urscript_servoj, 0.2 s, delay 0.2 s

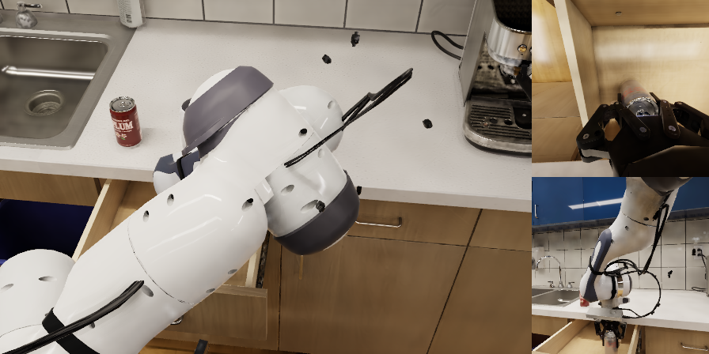R joints 111 -53 -127 -126 -71 136 35, 500 -93 98, -2 -1 -100, 4 100 -1, 58. Camera -301 -270 1062, 71 6 -70, 8 -100 0
servoj([1.9293, -0.9192, -2.2089, -2.1994, -1.2412, 2.3811, 0.6131])
rq_move(84)

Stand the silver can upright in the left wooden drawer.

servoj([1.9289, -0.9329, -2.2071, -2.1938, -1.2514, 2.3906, 0.6205])
rq_move(201)
